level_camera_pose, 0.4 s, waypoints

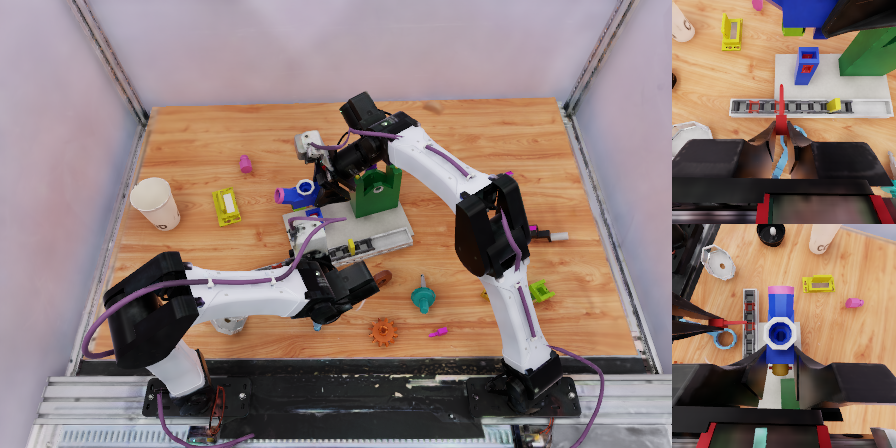R -72 808 556, -82 54 -17, -24 -5 97, 34. L -90 866 418, -26 50 82, 96 1 29, 15. Camera 955, -3 86 51, 100 4 0
R482702389418554483476495597034 L478716354474550582596501529015

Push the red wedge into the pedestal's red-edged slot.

R480704386418552476472499596000 L478716355474550583596501529000
